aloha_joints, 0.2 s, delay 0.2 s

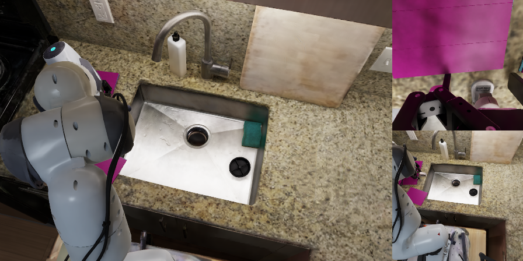R joints 17 29 9 -111 -23 135 135, 561 227 7, 3 -20 -98, 100 -4 4, 71. Camera -3 -165 1023, 46 5 -89, 12 -99 0
[0.295, 0.503, 0.151, -1.941, -0.396, 2.357, 2.355, 0.89]

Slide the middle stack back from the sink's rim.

[0.315, 0.491, 0.137, -1.924, -0.429, 2.284, 2.370, 0.89]
